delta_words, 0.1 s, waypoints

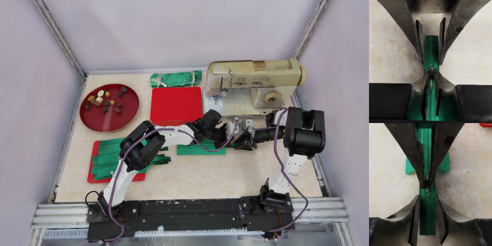R 217 928 439, -91 42 -1, 0 1 100, 25. L 190 916 439, 87 49 -1, 0 -1 -100, 8. Camera 954, -2 86 51, 100 2 0

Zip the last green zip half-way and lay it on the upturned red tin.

R right 0 tipaway 0 close 25 L left 26 down 1 near 1 tipleft 1 close 8
